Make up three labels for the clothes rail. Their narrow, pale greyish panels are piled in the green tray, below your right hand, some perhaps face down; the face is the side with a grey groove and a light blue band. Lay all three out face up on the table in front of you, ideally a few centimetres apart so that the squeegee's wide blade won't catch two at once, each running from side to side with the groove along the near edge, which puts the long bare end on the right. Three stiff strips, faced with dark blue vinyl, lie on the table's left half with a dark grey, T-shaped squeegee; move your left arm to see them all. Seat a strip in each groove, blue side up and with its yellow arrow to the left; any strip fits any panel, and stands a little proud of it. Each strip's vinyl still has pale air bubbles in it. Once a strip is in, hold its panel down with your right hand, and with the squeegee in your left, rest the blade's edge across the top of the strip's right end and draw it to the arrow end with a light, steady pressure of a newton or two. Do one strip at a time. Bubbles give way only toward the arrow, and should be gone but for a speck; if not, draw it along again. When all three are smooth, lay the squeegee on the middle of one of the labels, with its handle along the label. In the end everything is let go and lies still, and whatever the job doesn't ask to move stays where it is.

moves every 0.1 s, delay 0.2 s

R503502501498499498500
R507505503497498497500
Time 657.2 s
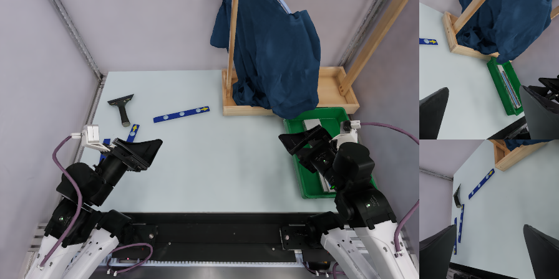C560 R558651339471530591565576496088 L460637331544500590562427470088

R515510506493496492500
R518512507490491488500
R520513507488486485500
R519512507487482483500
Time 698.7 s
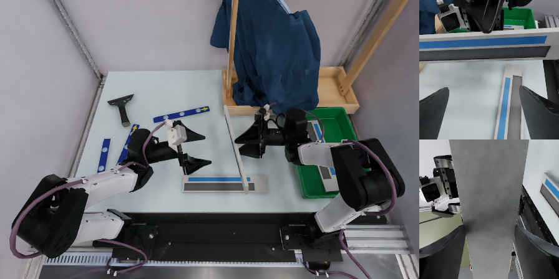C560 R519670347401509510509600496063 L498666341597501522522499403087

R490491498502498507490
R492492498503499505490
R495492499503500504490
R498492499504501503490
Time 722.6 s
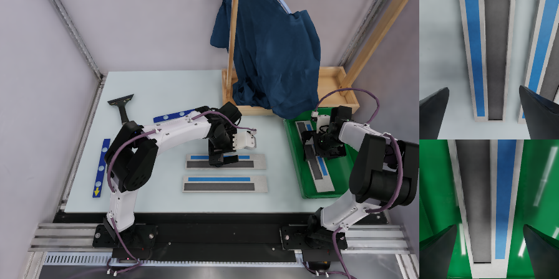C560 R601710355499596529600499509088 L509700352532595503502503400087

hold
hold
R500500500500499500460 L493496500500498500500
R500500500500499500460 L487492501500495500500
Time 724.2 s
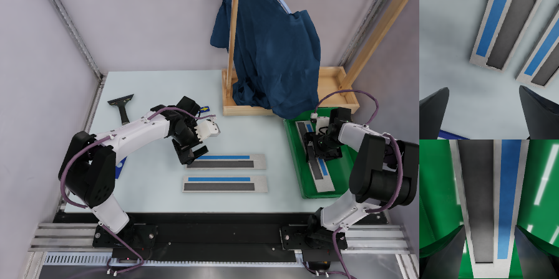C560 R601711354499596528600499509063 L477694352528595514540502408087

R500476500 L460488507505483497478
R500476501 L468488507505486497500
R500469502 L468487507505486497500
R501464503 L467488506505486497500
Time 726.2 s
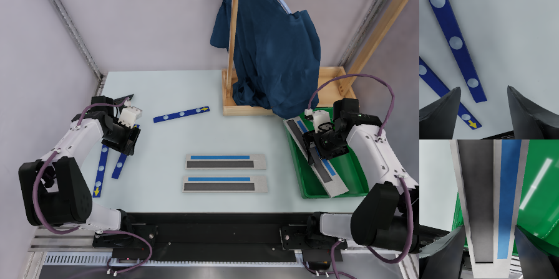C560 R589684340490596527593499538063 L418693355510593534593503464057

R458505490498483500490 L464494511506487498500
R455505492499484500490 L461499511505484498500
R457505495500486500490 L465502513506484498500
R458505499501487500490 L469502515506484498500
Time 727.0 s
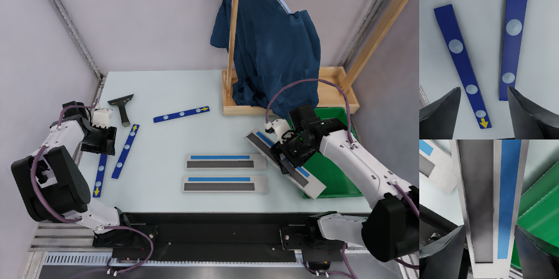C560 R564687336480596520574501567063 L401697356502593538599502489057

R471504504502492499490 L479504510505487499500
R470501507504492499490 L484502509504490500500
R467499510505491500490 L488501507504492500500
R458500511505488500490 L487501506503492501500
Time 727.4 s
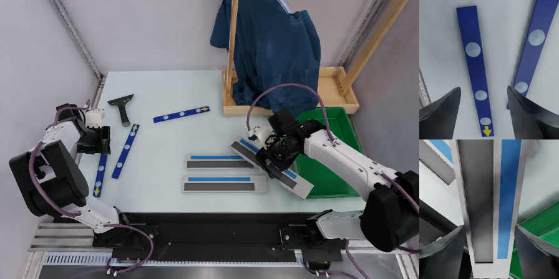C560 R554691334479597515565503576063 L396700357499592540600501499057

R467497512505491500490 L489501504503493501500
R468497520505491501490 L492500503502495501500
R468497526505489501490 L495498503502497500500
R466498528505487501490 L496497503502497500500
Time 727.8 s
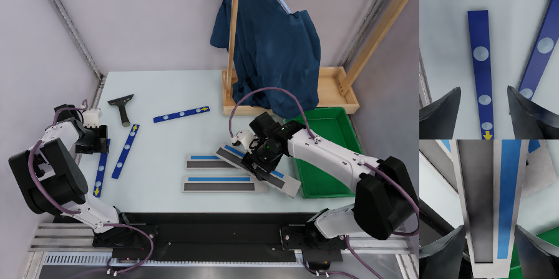C560 R543694334478597511554503584063 L394701358497591541600502505057

R468500535505484501490 L496497503
R474500540505482502490 L496497503
R476499547504481503490 L496497502
R478499550504480503490 L497497502
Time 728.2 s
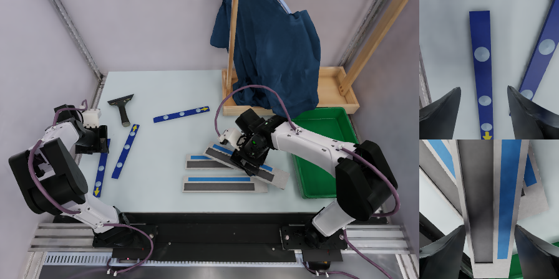C560 R535696341477597509543502590063 L393701358496591541600501506057

R481500550503480503490 L499498502
R485500549502480502490 L500498502
R491498534501485501490 L500498502
R492500532500484500490 L500498501
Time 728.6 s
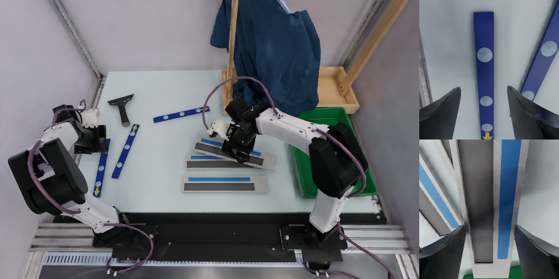C560 R526699357474596507524500597063 L392701358495591542600501508057

R492501531500482500490 L500498501
R490501536500481501490 L500498501
R495501527500486501490 L500498501
R500505517499490500490 L500498501
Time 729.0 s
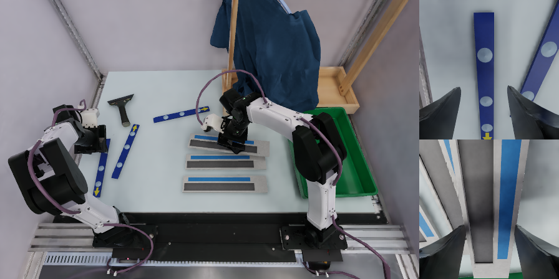C560 R522701365473596503511499599063 L392701358495591542600501508057

R502506510499493500490 L500498501
R500508512499495501490 L500498501
R500507512499497501490 L500498501
R501506510
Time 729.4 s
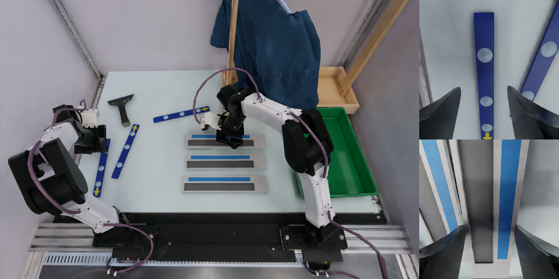C560 R520705371473596500500500600063 L392701358495591542600501508057

R501503509
R501502507
R501503507
R502506505
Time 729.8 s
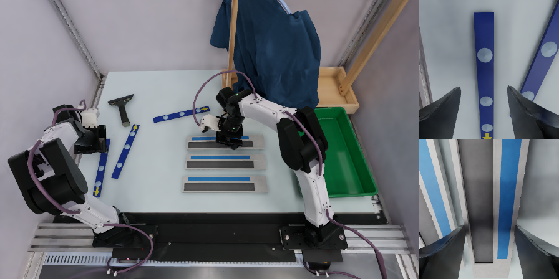C560 R519708372474596499499501600063 L392701358495591542600501508057

R503506504
R504507502
R504507501
R505505501
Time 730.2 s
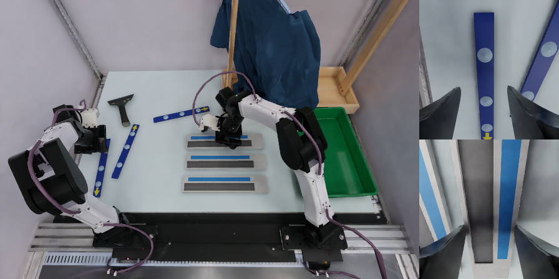C560 R519709373473596500499500600063 L392701358495591542600501508057

R505504501
R505502501
R505501501
R505501501
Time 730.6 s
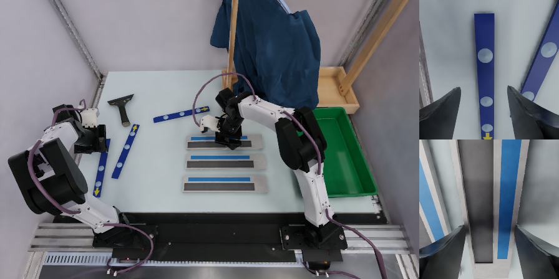C560 R519711373473596500499500600063 L392701359495591542600501508057

R505501501
R505501500
R504501500
R502501498
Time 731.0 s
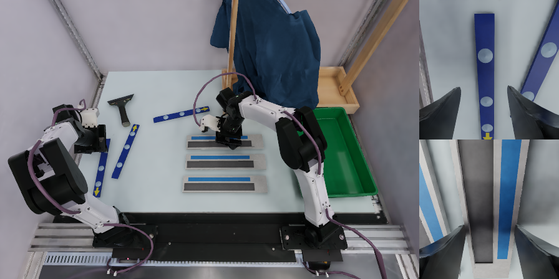C560 R519711374472596500499500600063 L392701359495591542600501508057

hold
hold
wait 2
R500500499500500500526 L501506500499500500500
R500500499500500500526 L501512499498500500500
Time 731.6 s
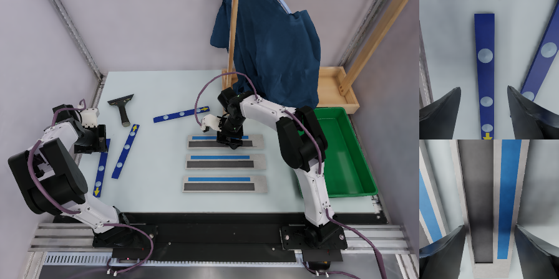C560 R520711374472596499499500600063 L392701359495591542600501508057

R500500500500500500525 L501523499496500499500
L500534498495500498500
R500496501 L500537497494500498500
R499495502 L501536495493500498500
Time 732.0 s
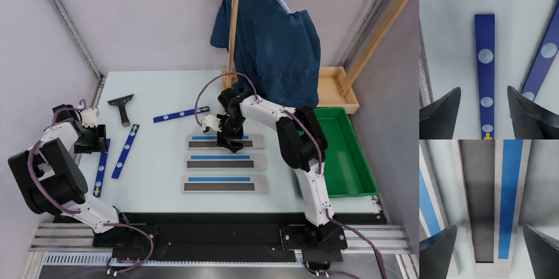C560 R520711373472596499499501600088 L392702359495591542600501508057

R498490503502500501500 L502527494495500498500
R497485504504500502500 L502521494496500499500
R496479506505500503500 L502518493496500499500
R496474507506500504500 L503518493496500499500
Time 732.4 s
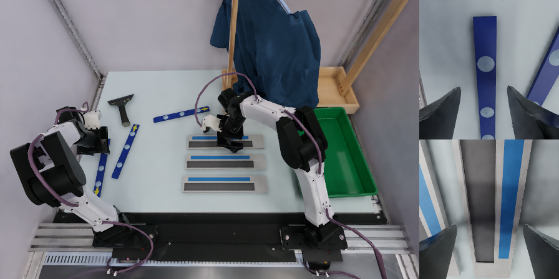C560 R520711373472596499499501600088 L392707360496592540600500508057

R498467506507507507500 L503518492495500499500
R498459506508514511500 L503519492495500499500
R504454500508521514500 L502517492496500499500
R509451499508526517500 L502511493497500499500
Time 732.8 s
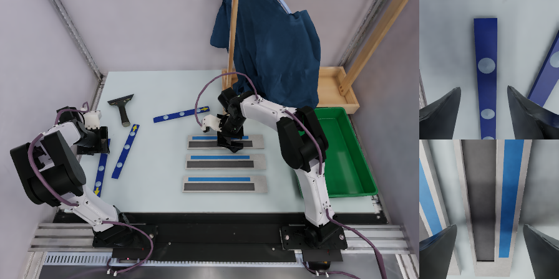C560 R521709372471596500501501600088 L392708360497592539600500508057

R515453495508528518500 L500504497
R518455492507528519500 L499499501
R519456491508528519500 L499498502
R519456491508528519500
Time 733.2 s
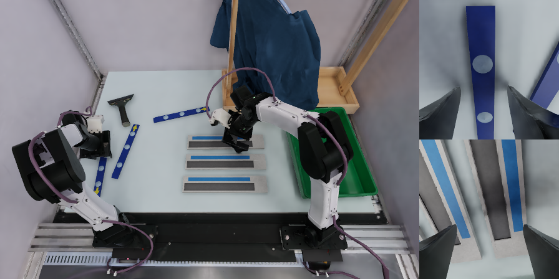C560 R527701368463592509522499598088 L392712358498593536600499508057

R520457491508528519500
R520458491508528519500
R523462490508528518500
R524465488507528518500
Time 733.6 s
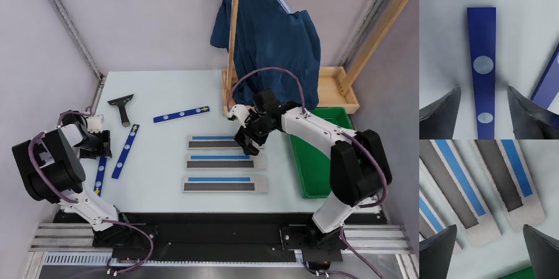C560 R537691360454585524549501587088 L392712358497593537600499508057

R526468487507528518500
R527470487507528518500
R529472487507528518500
R529473487507527517500
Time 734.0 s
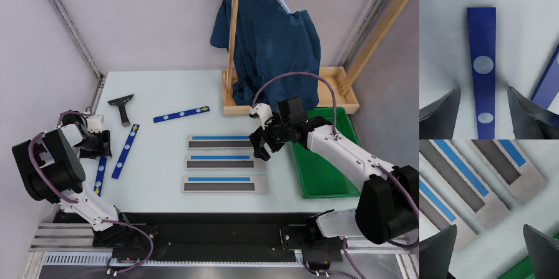C560 R546685353452579538568506573088 L392712358497593537600500508057

R529475487506526517500
R525476488506523515500
R519481491504519513500
R515485491503515511500
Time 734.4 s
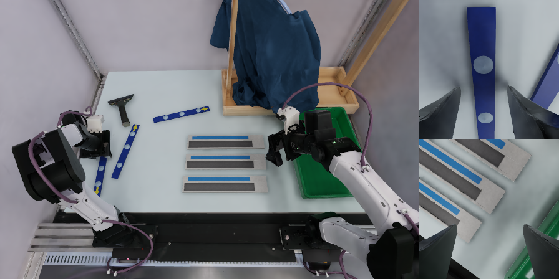C560 R558678347454569556585515551088 L392712358497593537600500508057

R513489492501513509500
R513491492501511508500
R510490494502510507500
R508491495502508506500
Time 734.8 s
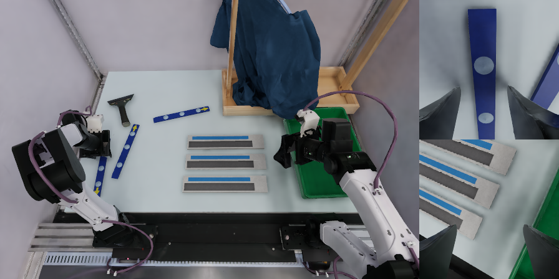C560 R563675343457564563590522539088 L392711358497593537600500508057

R505493497502506505500
R506493498502506504500
R506493498502506504500
R507492498503506504500
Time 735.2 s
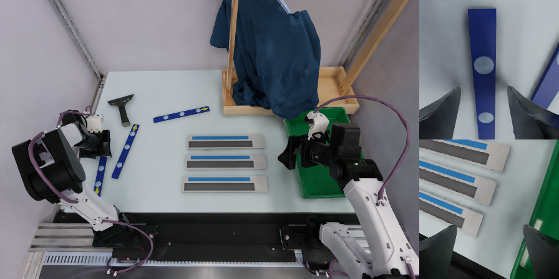C560 R565674341458563566591526533088 L392711358497593537600500508057

R506492499503505504500
R503494500502504503500
R501495501502502502500
R500495502
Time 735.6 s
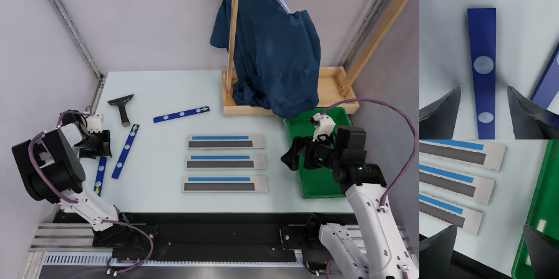C560 R567673340460561568592528529088 L392711358498593537600500508057

R500495503503501501500
R500495504503501501500
R501495504503502501500
R501495504503502501500
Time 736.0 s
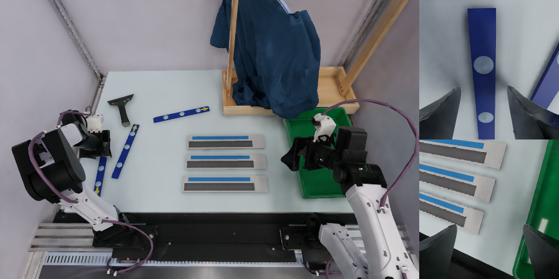C560 R567674339459562567591529529088 L392711358498593537600500508057

R501495504503501500500
R501496505
R501497504
R501498503
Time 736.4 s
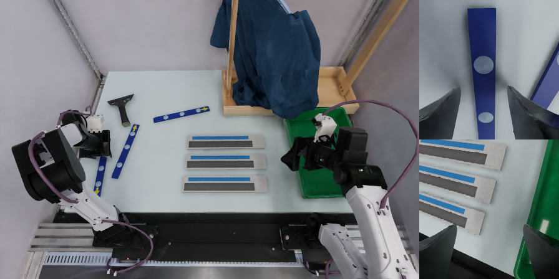C560 R567673339459561568591529528088 L392711358498593537600500508057

R501499502
hold
hold
hold
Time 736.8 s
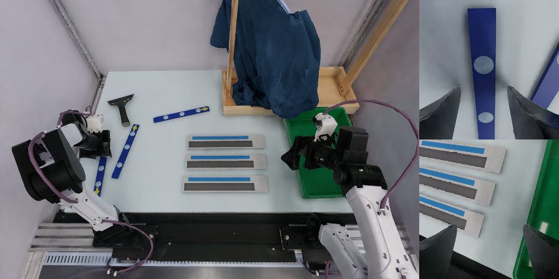C560 R567672340460559570591529529088 L392711358498593537600500508057

L500500500500500500460
L500500500500500500460
L500500500500500500460
L500500500500500500474
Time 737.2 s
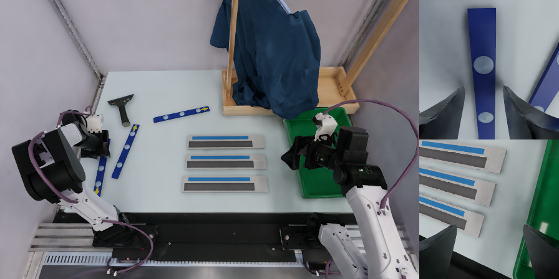C560 R567672340460559570591529529088 L392711358498593537600500508026

L500500500500500500475
L500500500500500500475
L500498500501500501490
L499495501
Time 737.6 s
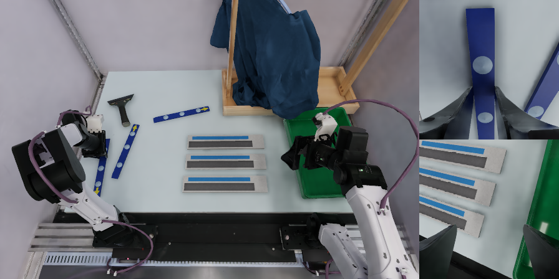C560 R567673340459560569591529529088 L392711358498593537600500508025

L498487503504500502490
L497479505507500503490
L500472507509500504490
L503466508511500505490
L518468505509506504490
L533474502505512502490
L534485498502512501490
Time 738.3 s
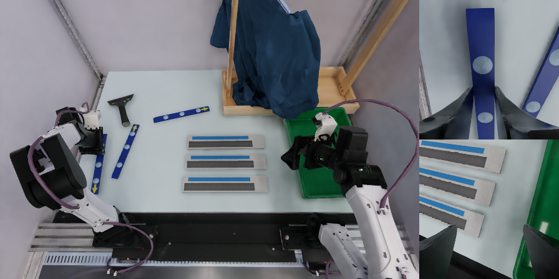C560 R567673340460560569591529529088 L392704360494590543600503508025

L540495493499513500490
L542500490497514499490
L549500490497516499490
L553499493497518500490
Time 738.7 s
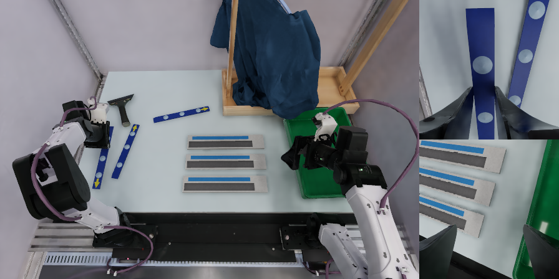C560 R567673340460560569592529528088 L402698362498588548600505495025

L552499494498517500490
L550501495498517500490
L534503493498511500490
L533504494498511500490
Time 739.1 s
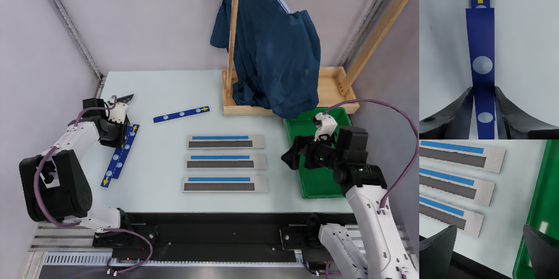C560 R567673340460560569592529528088 L418697364507589546597505475025

L535504495498511501490
L544503496498514501490
L535503496498511501490
L532503497498510501490
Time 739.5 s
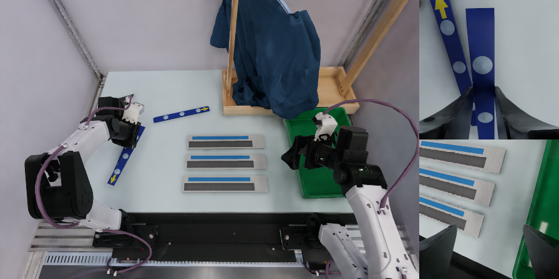C560 R567672340460560570592529528088 L430697364513589544592505462025

L532503500498510501490
L540503503498513501490
L534502503499511500490
L533501504499511500490
